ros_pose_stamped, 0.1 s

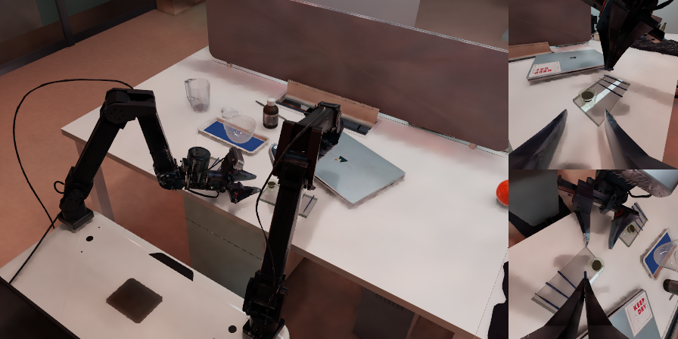R 383 -122 90, -18 54 -82, 62 71 34, 2. L 355 -40 46, 69 -68 -25, -70 -71 0, 56. Camera -508 -617 940, 65 43 -63, 56 -83 0
right_pose: {position: {x: 0.3829, y: -0.1222, z: 0.0905}, orientation: {x: -0.293, y: -0.908, z: -0.244, w: 0.176}}
right_gripper: {position: 0.0025}
left_pose: {position: {x: 0.3553, y: -0.0398, z: 0.0456}, orientation: {x: 0.730, y: -0.299, z: 0.568, w: 0.234}}
left_gripper: {position: 0.0558}

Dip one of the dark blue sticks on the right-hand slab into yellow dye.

right_pose: {position: {x: 0.3728, y: -0.1457, z: 0.0692}, orientation: {x: -0.122, y: -0.981, z: -0.120, w: 0.088}}
right_gripper: {position: 0.0000}
left_pose: {position: {x: 0.3562, y: -0.0398, z: 0.0522}, orientation: {x: 0.724, y: -0.298, z: 0.575, w: 0.236}}
left_gripper: {position: 0.0560}
